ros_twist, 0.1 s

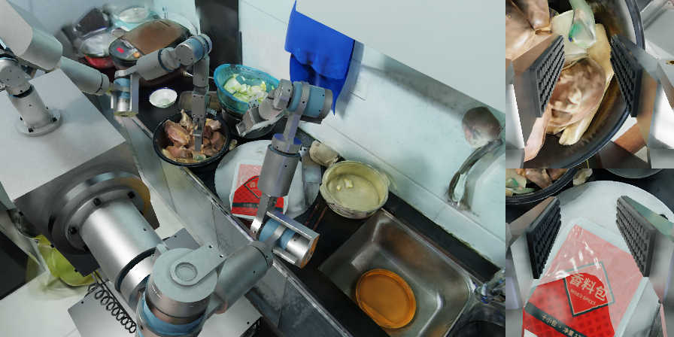R 469 -12 269, 24 54 -81, 95 -32 7, 40. L 400 182 102, -20 -5 -98, -70 -69 18, 33. Camera -21 -562 979, 43 47 -77, 74 -67 1

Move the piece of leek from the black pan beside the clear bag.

right_twist: {linear: {x: 0.000, y: 0.000, z: 0.000}, angular: {x: 0.00, y: 0.00, z: 0.00}}
right_gripper: {position: 0.042}
left_twist: {linear: {x: -0.002, y: 0.002, z: -0.006}, angular: {x: -0.02, y: 0.02, z: 0.01}}
left_gripper: {position: 0.035}
